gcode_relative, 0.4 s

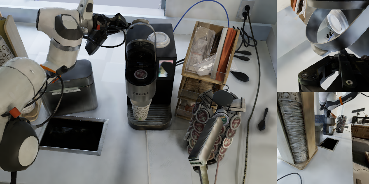R 815 -271 406, 47 -82 -34, 28 50 -82, 0. Camera -86 -388 1039, 66 6 -75, 9 -100 0

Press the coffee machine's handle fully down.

G91 G1 X-42.1 Y-6.0 Z16.9 A4.5 B4.0 C0.1 S0.5
